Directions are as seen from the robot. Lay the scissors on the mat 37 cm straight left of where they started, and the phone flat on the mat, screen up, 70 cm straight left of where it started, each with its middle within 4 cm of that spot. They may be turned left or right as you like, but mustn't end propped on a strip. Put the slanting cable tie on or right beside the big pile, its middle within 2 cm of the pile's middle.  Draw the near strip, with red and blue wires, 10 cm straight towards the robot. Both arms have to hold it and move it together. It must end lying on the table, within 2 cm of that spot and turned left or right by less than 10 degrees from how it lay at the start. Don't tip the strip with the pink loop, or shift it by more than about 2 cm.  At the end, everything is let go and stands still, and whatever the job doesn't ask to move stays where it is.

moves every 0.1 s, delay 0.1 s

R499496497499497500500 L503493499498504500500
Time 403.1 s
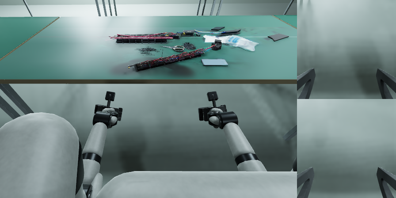C545 R583657385509566574599484502090e575603267 L446656385487566574598521498089e456603268

R498491493498493499500 L506488498497507500500
R498484488497488498500 L510478497494513500489
R496481484496484499500 L513473496492517500489
R498480480495482498500 L512466497492518500486
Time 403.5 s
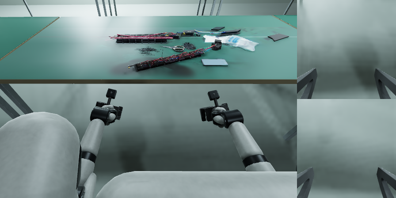C545 R583652381503569573598482513090e581602264 L449650384496570571597521485081e451600267

R498480479495482497500 L511465497492518501493
R497480479495482498500 L513466495492519501488
R496480479494481498500 L513466495492519500492
R497479479494481498500 L512466495491518501487
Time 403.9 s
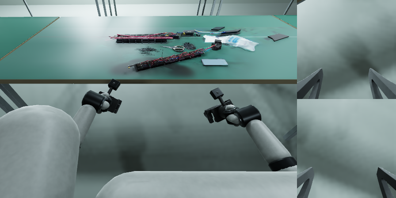C545 R581644374487574566590482539090e595595259 L455637382513578562589519458064e438591270

R499477480495482497500 L512466496491518501492
R499478480495482497500 L513464496492518500488
R498480478494482497500 L510464496492518501493
R498479479495482498500 L511465495491518501488
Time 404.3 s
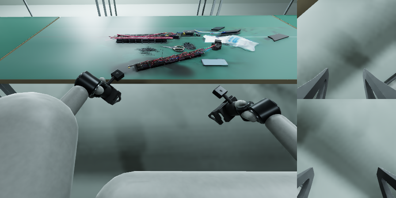C545 R581635366474579555577483561090e608585256 L461624380526584547575513435047e428577277

R496477480495481498500 L511464496491518501492
R496479479494481498500 L508465497492517501488
R496478479494481497500 L508465498493516501493
R496478479495481497500 L505474499495512501493
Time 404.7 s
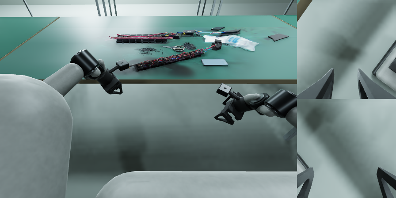C545 R580626358464584541559486580090e617572255 L467611377535589528556503417032e424561283

R496479478495481498500 L502481500497508501500
R496481477494481498500 L499493499498504500500
R495482476493481498500e510469499 L498500499
R494482477494482498500e508474499 L497502499
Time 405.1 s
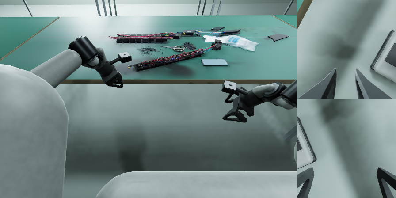C545 R580616351459588525536490593090e622561254 L469604377537590521548501412027e423554286

R496485480495484498500 L498502499
R495492482495488499500 L498501499
R495495485495490500500 L498502499
R495492488497491500500 L498501500
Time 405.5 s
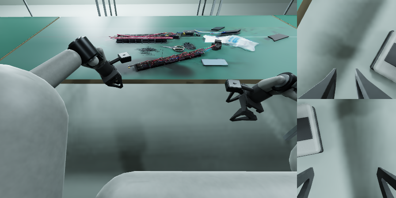C545 R579610345458590512517495598090e624554253 L469604377537590521548501412027e423554286

R497491491498493500500
R497495492498494500500
R496496492498494500500
R497496495499496500500
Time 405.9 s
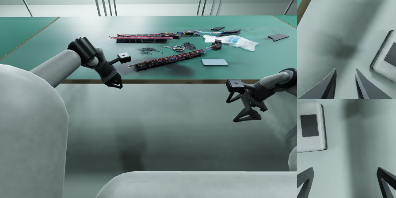C545 R578607342458590505509498600090e624554252 L469604377537591520548500412027e423554286

R497496495499496500500
R497496493498495500500e501493501
R497495494498495500500e501492501
R498498495498496500500
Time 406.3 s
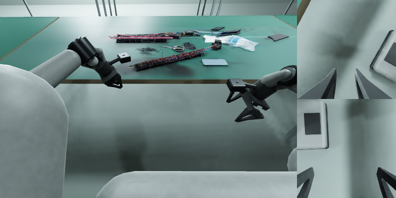C545 R578605340458591502503499600090e624553252 L469604377537591520548500412027e423554286

R498501497
hold
hold
hold
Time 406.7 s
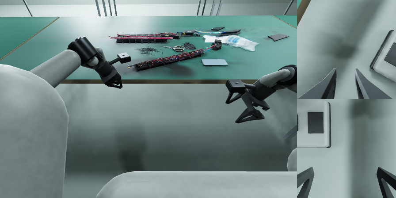C545 R577605339458591500501501600090e624552253 L469604377537591520548500412027e423554286

hold
B505499500
B510498500
B515496500
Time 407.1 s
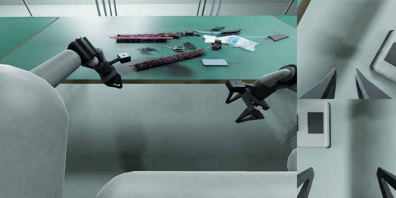C545 R577605339458591500500501600090e624552253 L469604377537591520548500412027e423554286

B518495500
B519495500
B519495500
B519495500
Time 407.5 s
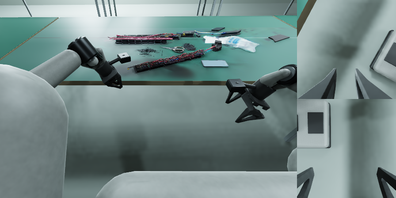C545 R575605339458591499500501600090e623552252 L467605376537591521548500412027e422554284

B519495500
B519495500
B519495500
B519495500
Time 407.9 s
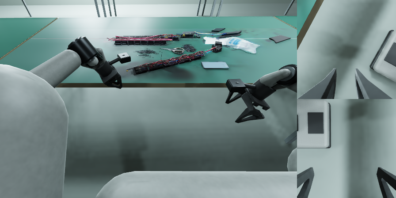C545 R577609335458591500501501600090e624556248 L469608374537591520547500412027e423558283

B519495500
B519495500
B519495500
B519495500
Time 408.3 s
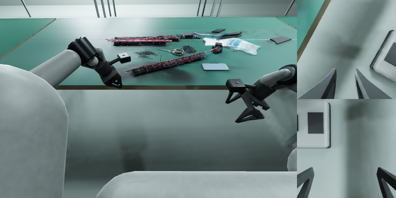C546 R575606338458591500500501600090e623553251 L467606376537591520548500412027e421555284

B519495500
B519495500
B519495500
B519495500
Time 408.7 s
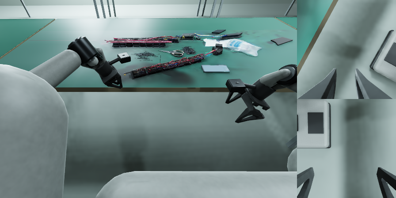C545 R576608339458591500501501600090e622555252 L468608378537591520547500412027e422557287

B519495500
B519495500
B519495500
B519495500
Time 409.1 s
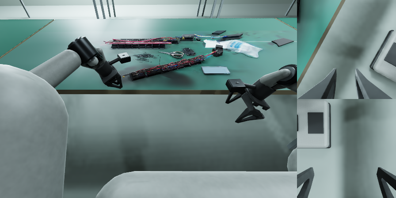C545 R581605338458591499500501600090e629552251 L472605375537591521548500412027e428554283

B519495500
B519495500
B518495500
B518495500
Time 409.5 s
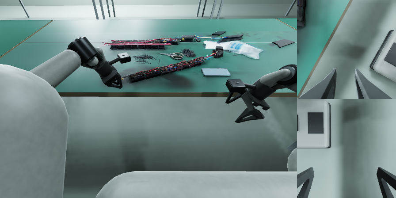C544 R576605341458591499500501600090e624551255 L467604379537591521548500412027e423553287

B518496500
B519496500
B519495500
B519495500
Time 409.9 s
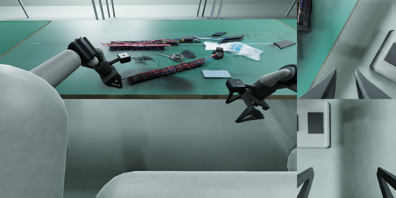C545 R573605336458591500501501600090e620552250 L465605375537591520547500412027e419554284

B519495500
B519495500
B519495500
B519495500
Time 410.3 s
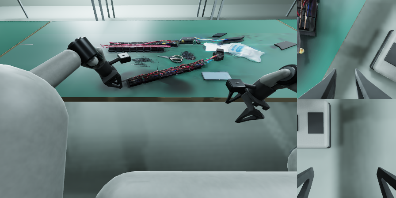C545 R580604338458591500500501600090e627550252 L471603376537591520548500412027e426552285

B519495500
B519495500
B519495500
B519495500
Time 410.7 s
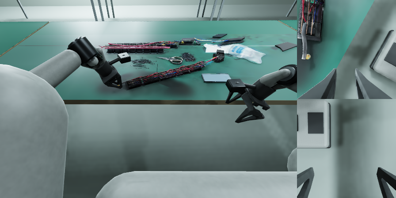C545 R574607335458591500500501600090e621554249 L465607373537591520548500412027e420556282

B519495500
B519495500
B519495500
B519495500
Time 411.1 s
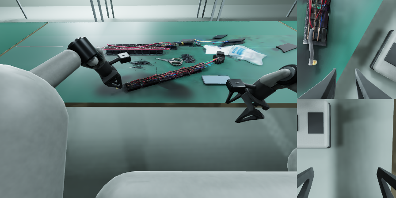C545 R579605338458591499500501600090e627551252 L471604375537591521548500412027e426554284

B519495500
B519495500
B519495500
B519495500
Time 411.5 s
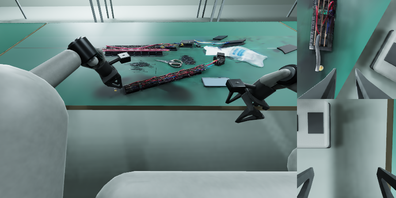C546 R576606337458591500501501600090e622553250 L468606376537591520547500412027e422555285

B519495500
B519495500
B519495500
B519495500
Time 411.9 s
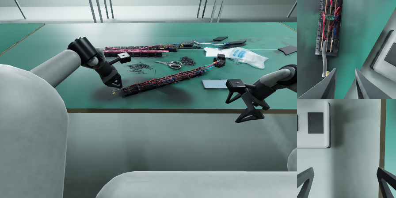C545 R577606339458591500501501600090e624553252 L468606377537591520547500412027e423555286

B519495500
B519495500
B519495500
B519495500
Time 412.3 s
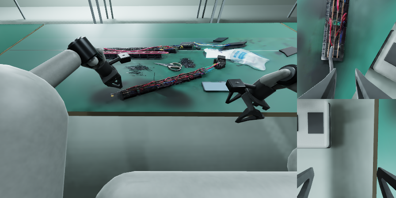C546 R583604342458591499500501600090e631551255 L474604379537591521548500412027e430553287

B519495500
B519495500
B519495500
B519495500
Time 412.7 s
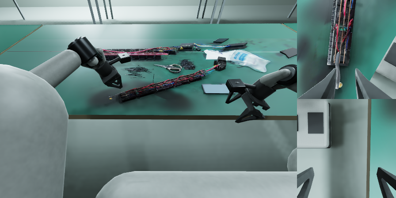C545 R576606341458591500501501600090e623552254 L468605380537591520547500412027e422554289

B519495500
B519495500
B519495500
B519495500
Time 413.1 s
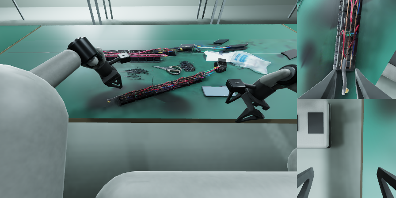C545 R570604338458591500500501600090e618550251 L462603376537591520548500412027e417553284

B519495500
B519495500
B519495500
B519495500
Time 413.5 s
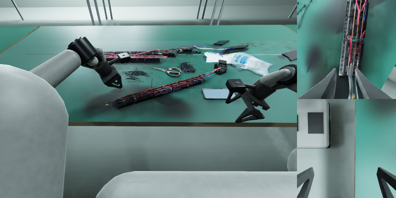C545 R578605341458591500501501600090e625551254 L469604379537591520547500412027e424553288

B519495500
B519495500
B519495500
B518495500
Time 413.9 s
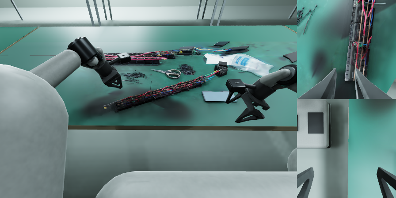C545 R577606340458591500500501600090e625553253 L469606378537591520548500412027e423555286

B518495500
B518495500
B519496500
B519496500
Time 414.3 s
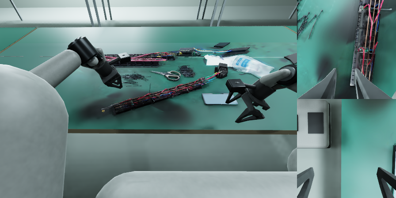C545 R574606337458591500500501600090e621553251 L466605375537591520548500412027e420555284

B519495500
B519495500
B519495500
B519495500
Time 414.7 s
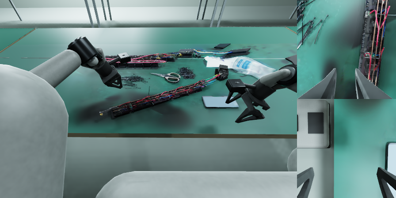C545 R574605337458591500501501600090e620552250 L466604376537591520547500412027e419554285

B519495500
B519495500
B519495500
B519495500
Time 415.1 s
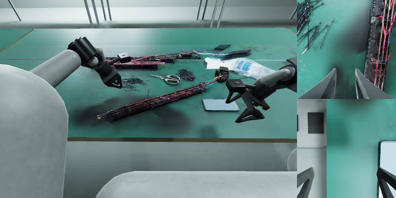C545 R577606339458591499500501600090e624553253 L468606377537591520548500412027e423555285

B519495500
B519495500
B519495500
B519495500
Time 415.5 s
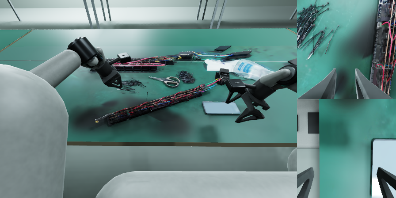C545 R576606339458591500501501600090e623553252 L467606377537591520547500412027e422555286

B519495500
B519495500
B519495500
B519495500
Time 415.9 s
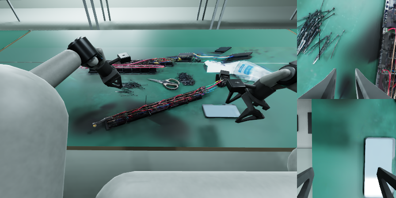C545 R576606337458591500500501600090e623552250 L468605375537591520548500412027e422554284

B519495500
B519495500
B519495500
B519495500
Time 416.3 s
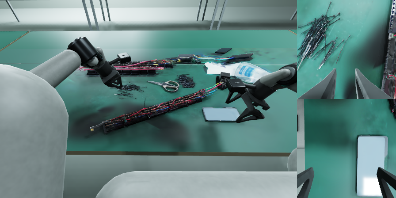C545 R576605338458591500501501600090e623552251 L467604376537591520547500412027e422554285

B519495500
B519495500
B519495500
B519495500
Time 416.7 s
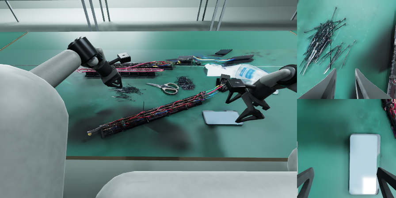C545 R579608337458591500500501600090e626555250 L470608375537591520548500412027e425557283

B519495500
B519495500
B519495500
B519495500
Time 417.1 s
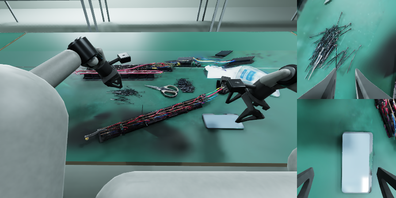C545 R577606338458591500500501600090e624552251 L468605376537591520548500412027e423554284

B519495500
B519495500
B519495500
B514497500
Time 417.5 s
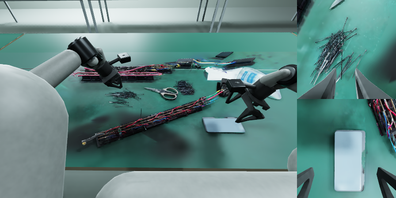C545 R582605338458591500501501600090e629551250 L474604377537591520547500412027e428553285

B509498500
hold
hold
hold
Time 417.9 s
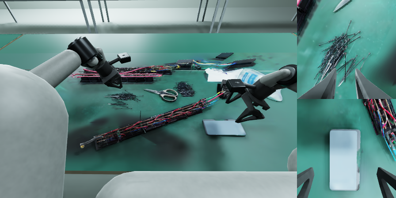C544 R577604337458591500501501600090e623551250 L469604376537591520547500412027e422554285

hold
R499509499 L499512500
R498519499501501500500 L498523499
R498525500 L497532498
R499524499 L500530499500501500500
R500518500 L501523500
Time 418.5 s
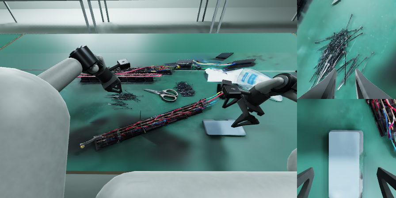C544 R575612336457590500502501600090e623550251 L467612376538591519547500411027e423557285

R501512503 L500518501
R502510503 L500515501
R502504503 L501509500
R502502504e499476511 L501507500
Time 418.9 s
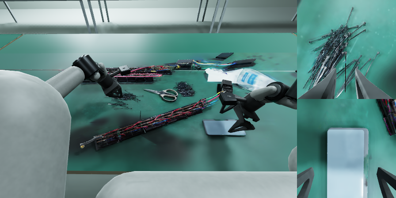C544 R575618336458591500502501600090e624545254 L467619376538591519546500411027e424560284

R500504503e498473513 L500507501
R503509500 L500509501
R501510497 L500510501
R501508500 L501509501
